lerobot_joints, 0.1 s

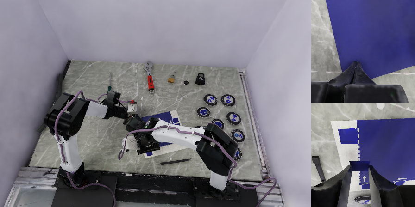R joints 64 105 71 -49 0 -45, 171 -17 57, 7 12 -99, 94 32 10, 28. L joints -18 114 50 10 60 50, 319 61 20, 2 -92 -40, -100 -2 0, 0. Camera -133 -42 920, 53 3 -85, 6 -100 1
{"right_j1.pos": 63.5, "right_j2.pos": 104.7, "right_j3.pos": 71.4, "right_j4.pos": -49.1, "right_j5.pos": 0.4, "right_j6.pos": -45.2, "right_grip.pos": 32, "left_j1.pos": -17.7, "left_j2.pos": 113.7, "left_j3.pos": 49.8, "left_j4.pos": 9.5, "left_j5.pos": 59.9, "left_j6.pos": 50.2, "left_grip.pos": 0}

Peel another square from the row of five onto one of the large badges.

{"right_j1.pos": 52.4, "right_j2.pos": 97.5, "right_j3.pos": 65.9, "right_j4.pos": -48.3, "right_j5.pos": 0.7, "right_j6.pos": -56.0, "right_grip.pos": 0, "left_j1.pos": -17.3, "left_j2.pos": 115.0, "left_j3.pos": 49.5, "left_j4.pos": 6.2, "left_j5.pos": 56.5, "left_j6.pos": 50.8, "left_grip.pos": 0}
